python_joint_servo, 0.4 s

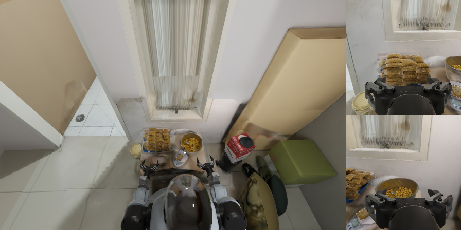R joints -104 80 33 129 8 -15 -5, 420 -205 208, 95 14 -27, 15 -99 0, 102. L joints 105 -79 -33 -128 -9 14 4, 417 209 184, 95 -13 -29, -14 -99 -2, 102. Camera -66 34 1312, 64 -1 -77, -3 -100 -2
right.servo_j([-1.816, 1.395, 0.583, 2.250, 0.142, -0.262, -0.086])
right.gripper.move(0.102)
left.servo_j([1.824, -1.376, -0.583, -2.230, -0.154, 0.249, 0.070])
left.gripper.move(0.102)

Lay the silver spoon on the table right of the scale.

right.servo_j([-1.666, 1.300, 0.545, 2.290, 0.193, -0.608, -0.049])
